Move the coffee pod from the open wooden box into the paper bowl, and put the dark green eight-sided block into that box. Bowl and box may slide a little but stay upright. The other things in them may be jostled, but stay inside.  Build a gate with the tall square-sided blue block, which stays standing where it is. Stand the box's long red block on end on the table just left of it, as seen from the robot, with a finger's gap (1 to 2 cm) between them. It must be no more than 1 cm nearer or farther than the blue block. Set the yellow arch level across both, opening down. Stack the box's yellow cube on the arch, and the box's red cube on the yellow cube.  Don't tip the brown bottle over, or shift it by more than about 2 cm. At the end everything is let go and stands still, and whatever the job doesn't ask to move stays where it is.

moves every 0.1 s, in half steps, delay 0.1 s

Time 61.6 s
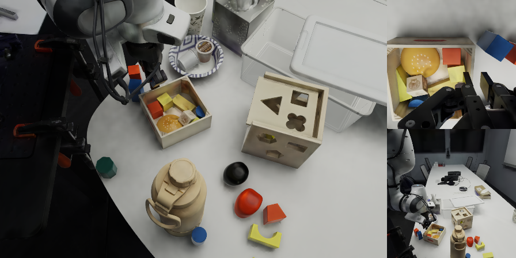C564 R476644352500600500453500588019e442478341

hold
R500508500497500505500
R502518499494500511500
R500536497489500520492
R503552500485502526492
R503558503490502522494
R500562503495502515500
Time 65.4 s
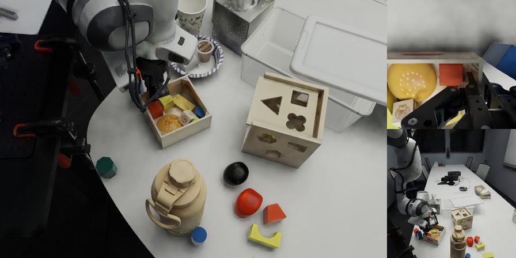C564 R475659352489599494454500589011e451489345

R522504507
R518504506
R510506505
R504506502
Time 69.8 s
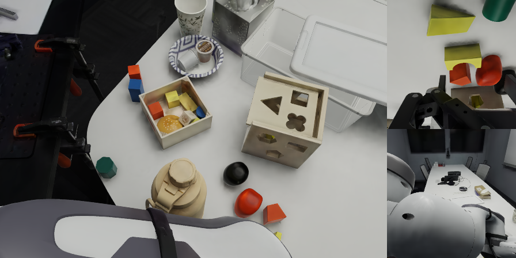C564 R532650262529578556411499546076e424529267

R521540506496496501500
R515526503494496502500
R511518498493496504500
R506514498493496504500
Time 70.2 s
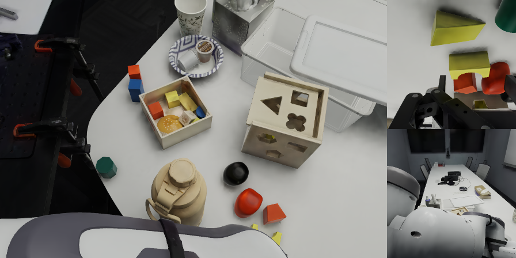C564 R534653263530577557411500546076e426535267

R503516497493496504500
R502516499494496505500
R500516500495496504500
R500514500
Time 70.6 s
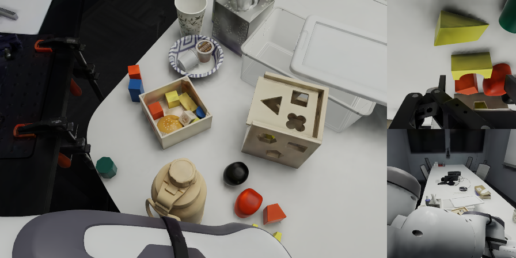C564 R535654263528578556410501544076e426535268

R499510498
R497506497
R496502495
R497498497
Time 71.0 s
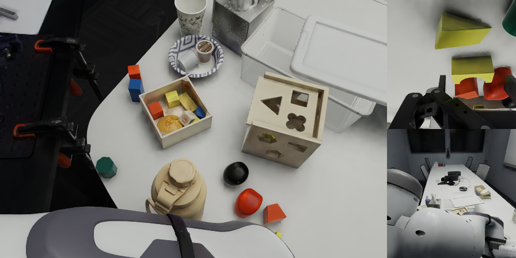C564 R535656263527578556410500544076e427536268

hold
hold
hold
hold
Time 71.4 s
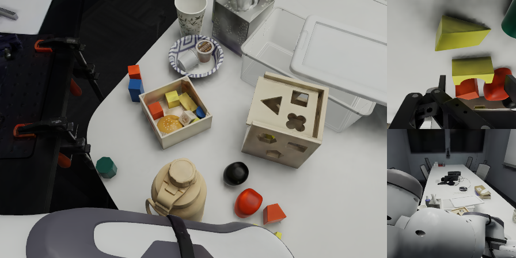C564 R535655263527579556410500544076e428537269

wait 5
R500500503501490502500
R501504507503480500500
R506510510503476500500
R515522511503474495500
R519534516502482493500
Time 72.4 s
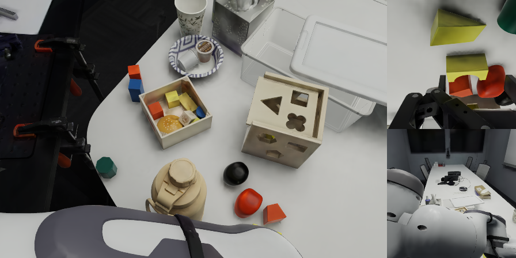C564 R534654265519579559407496536076e430538270

R519544516502488493500
R516544515502494493500
R512540514502496493500
R511530506502498493500
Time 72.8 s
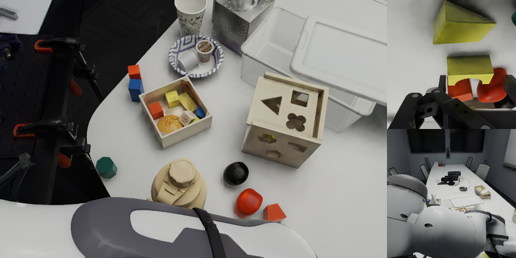C564 R535659268517578560406496533076e433541272

R510520499501498492500
R509514495501498492500
R509512495501498492500
R509512495501498492500
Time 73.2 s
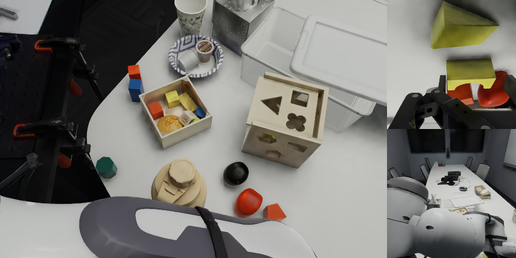C564 R535660269517578560406495533076e433543273

R509512498501498492500
R509510498501498492500
R508508501502500493500
R508502501
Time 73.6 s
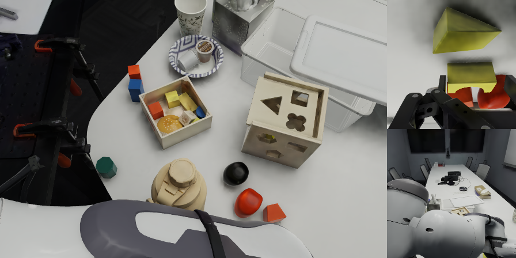C564 R535661268518578560405498531076e433544273

R510498502e507500505
R508496501e507496505
R507494502
hold
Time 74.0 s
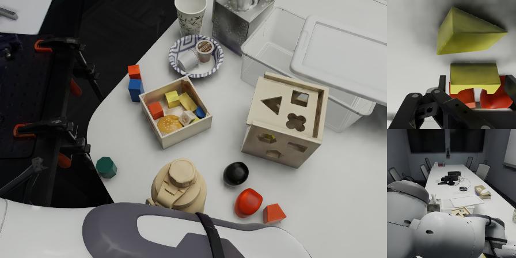C564 R537661268520577561405500532076e433545273

hold
R495500497
R495498497
R495496497
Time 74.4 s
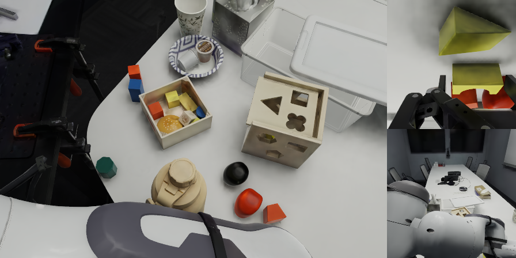C564 R537662268520577561405500532076e434545273

R496494498
R496494501
R495496504
R495498507
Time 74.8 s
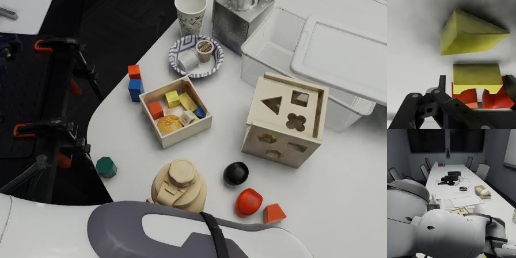C564 R537661267520577560405500532076e434544273

R495500507
R494500505
R495500504
hold
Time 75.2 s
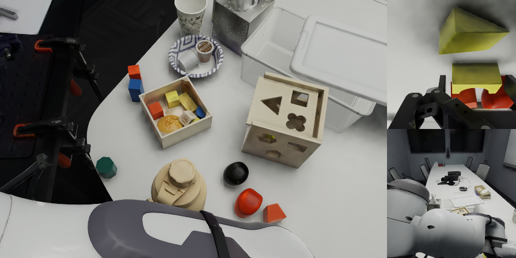C564 R536661268520577560405499532076e434544273

hold
hold
hold
hold
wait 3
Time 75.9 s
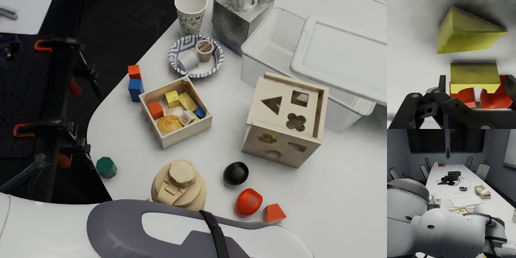C564 R536661268519577560405499532076e434544273

hold
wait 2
R503498500500500500460
R503498500500500500460
R503498500500500500460
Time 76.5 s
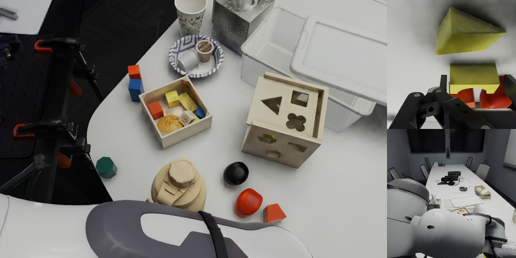C564 R536661268519577561405499532064e434544273

R503500500500500500460
R501500502500500500460
R501502502500500500460
R501502502500500500460
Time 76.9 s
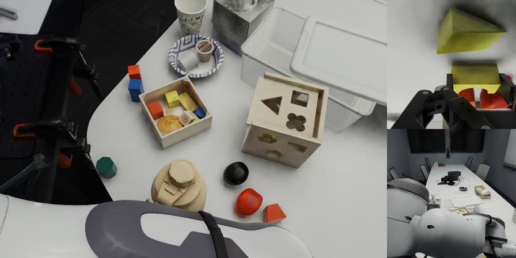C564 R536661268519577560405499532060e434544273

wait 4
R499488498
R499474496
R495448491
R490426488
R484412487
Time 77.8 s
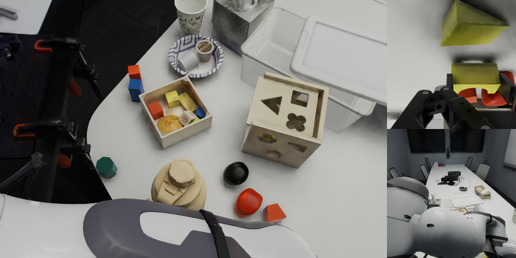C564 R537657268520577560405501531060e433541272

R480404489
R474410507497504515490
R470418526495506525490
R463418567488512542490
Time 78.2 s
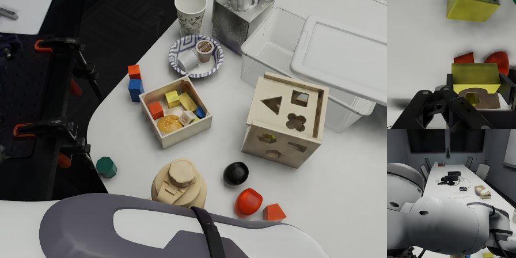C564 R537645266520578559406499533060e431530272

R455414597480516554490
R435414630469524572490
R417416646456530583490
R391432652442536589490
